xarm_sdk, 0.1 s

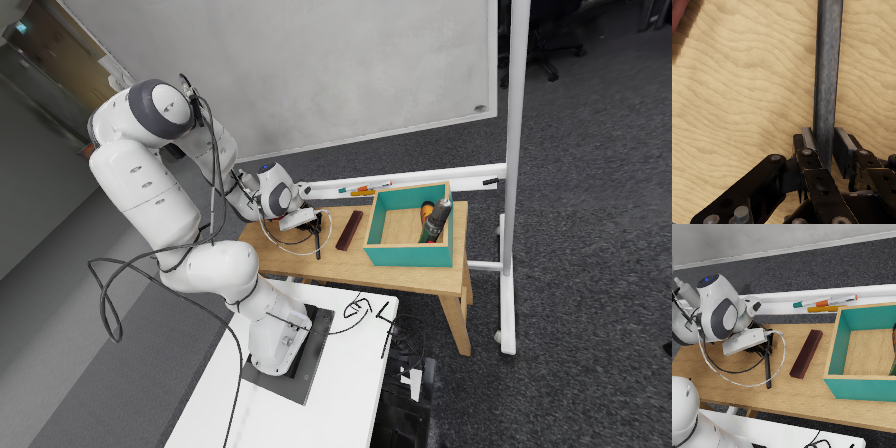R 363 55 -29, -1 -1 -100, -42 91 0, 20. Camera -149 -564 700, 51 51 -69, 30 -86 -41
arm.set_servo_cartesian([363.0, 55.4, -29.0, 180.0, -0.8, -155.1])
arm.set_gripper_position(191)

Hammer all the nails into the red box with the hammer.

arm.set_servo_cartesian([361.3, 55.1, -16.6, 180.0, -0.7, -155.1])
arm.set_gripper_position(0)
